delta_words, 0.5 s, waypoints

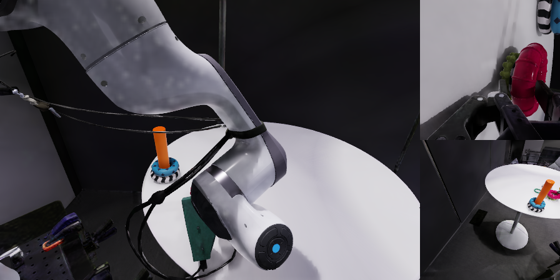R -9 461 476, -29 51 81, -17 -86 48, 39. Camera 494, -1 48 88, 100 2 0

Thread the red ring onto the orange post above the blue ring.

R right 1 up 2 near 1 tipaway 1 close 1
